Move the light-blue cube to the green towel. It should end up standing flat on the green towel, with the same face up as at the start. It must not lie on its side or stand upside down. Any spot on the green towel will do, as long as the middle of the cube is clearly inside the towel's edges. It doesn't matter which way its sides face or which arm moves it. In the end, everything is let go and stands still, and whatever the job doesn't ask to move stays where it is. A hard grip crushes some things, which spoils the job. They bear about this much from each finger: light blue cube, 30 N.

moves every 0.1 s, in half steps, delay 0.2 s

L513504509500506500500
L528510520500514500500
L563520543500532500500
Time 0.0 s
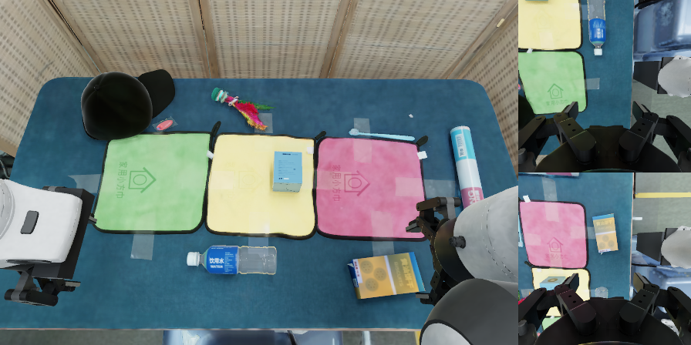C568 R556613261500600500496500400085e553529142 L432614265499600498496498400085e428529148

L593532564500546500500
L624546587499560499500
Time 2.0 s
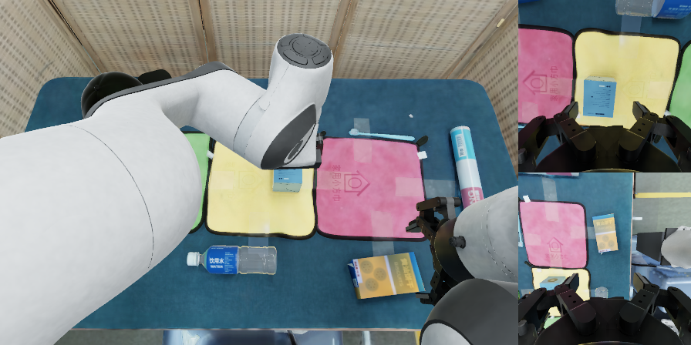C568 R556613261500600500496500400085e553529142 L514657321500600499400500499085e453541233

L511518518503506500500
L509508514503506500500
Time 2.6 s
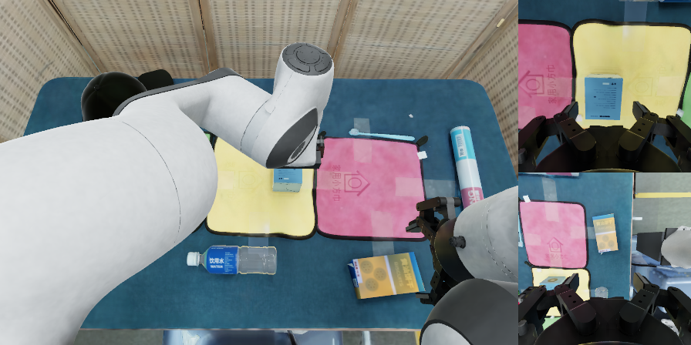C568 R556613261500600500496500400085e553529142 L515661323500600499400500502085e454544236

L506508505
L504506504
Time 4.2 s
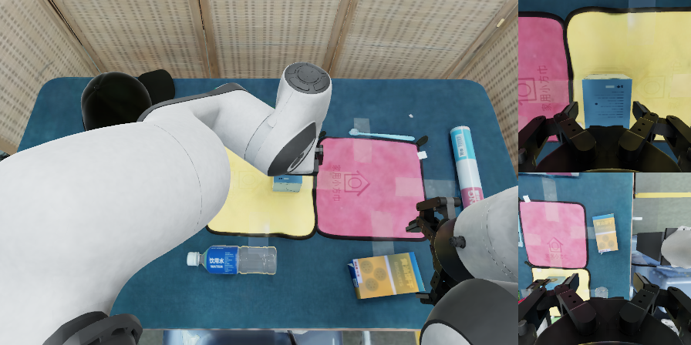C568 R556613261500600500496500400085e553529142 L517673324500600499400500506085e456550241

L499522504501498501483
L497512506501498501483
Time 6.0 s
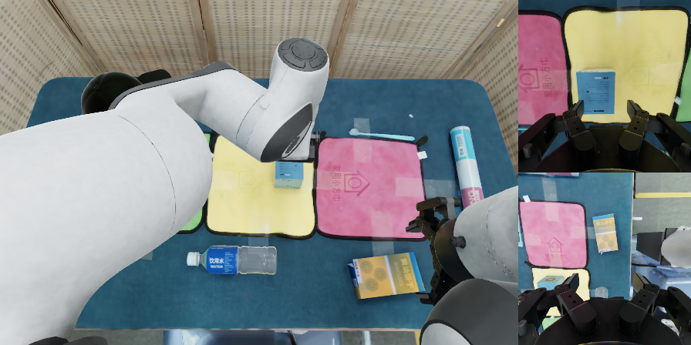C568 R556613261500600500496500400085e553529142 L513661328499600503400499506068e453545238

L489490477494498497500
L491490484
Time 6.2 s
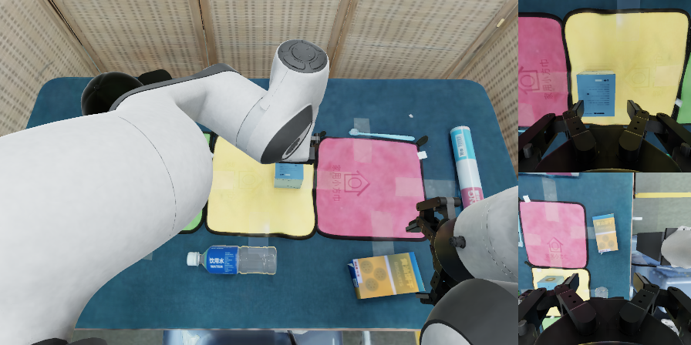C568 R556613261500600500496500400085e553529142 L513661327499600502400499506068e453545237

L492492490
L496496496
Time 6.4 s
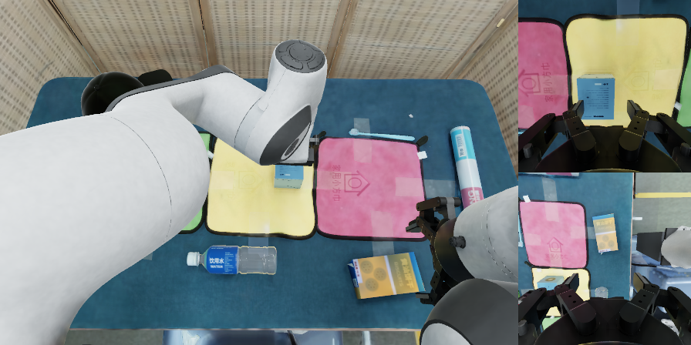C568 R556613261500600500496500400085e553529142 L513660325500600500400500505068e453544237

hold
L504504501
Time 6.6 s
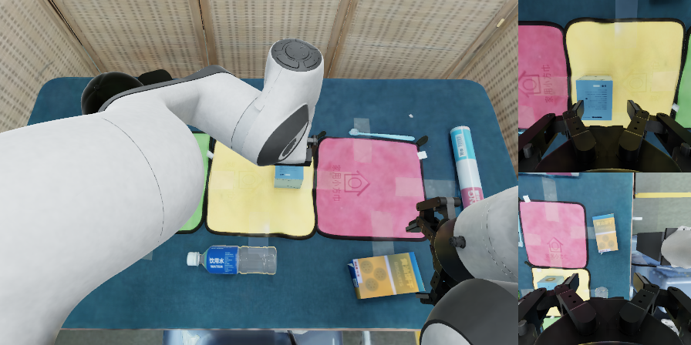C568 R556613261500600500496500400085e553529142 L512659324500600500400500505068e452543236

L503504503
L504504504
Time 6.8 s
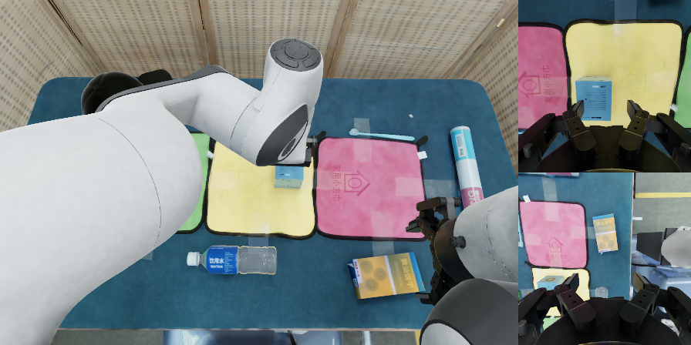C568 R556613261500600500496500400085e553529142 L512659324500600500400500505068e452543235

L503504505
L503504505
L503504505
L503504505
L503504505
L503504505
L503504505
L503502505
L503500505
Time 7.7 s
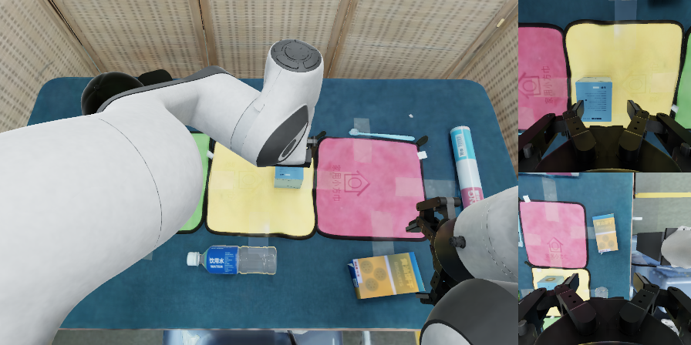C568 R556613261500600500496500400085e553529142 L512660323500600499400500505068e452543236

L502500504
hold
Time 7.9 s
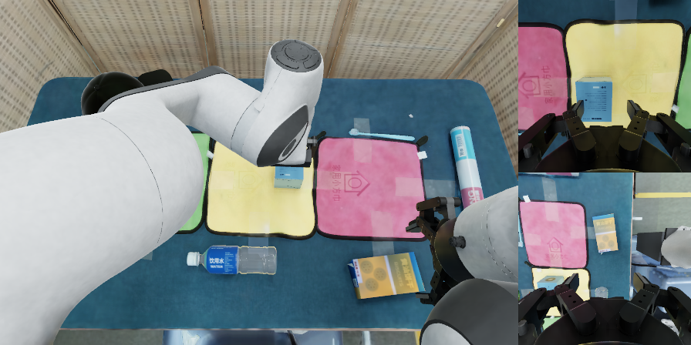C568 R556613261500600500496500400085e553529142 L512660324500600499400500505068e452543236

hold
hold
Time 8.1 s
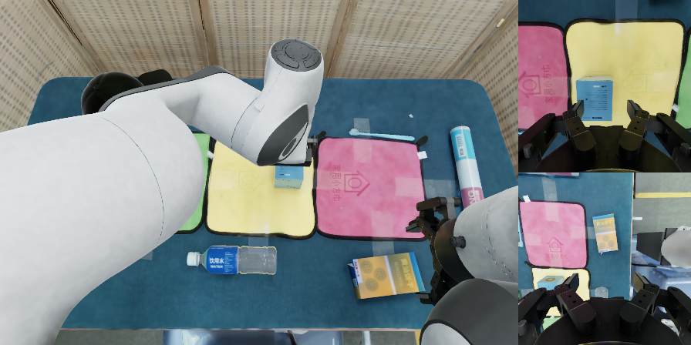C568 R556613261500600500496500400085e553529142 L512660324500600500400500505068e452543236

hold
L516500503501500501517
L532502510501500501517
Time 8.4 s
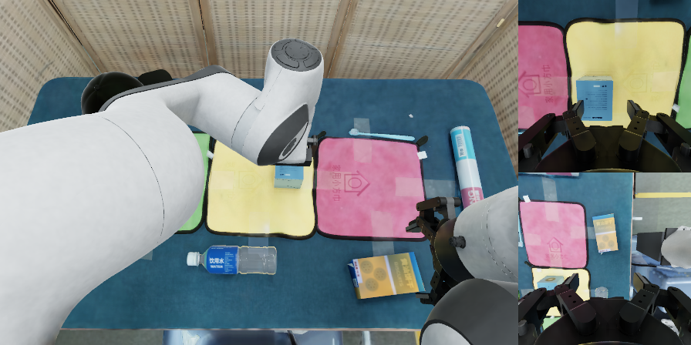C568 R556613261500600500496500400085e553529142 L512660324500600500400500505068e452543236

L536510511501502501514
L533518508500500503505
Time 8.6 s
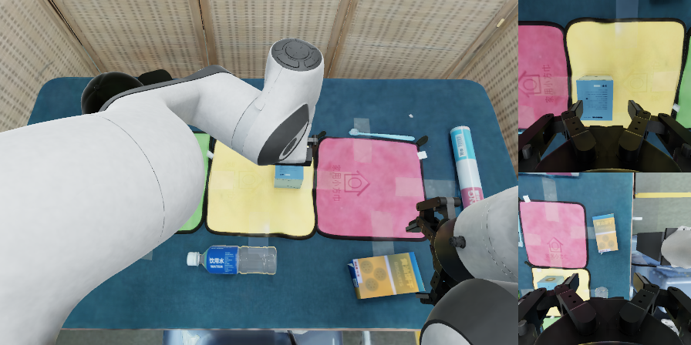C568 R556613261500600500496500400085e553529142 L513660325501600500400501505080e452544236

L520518505
L509512505
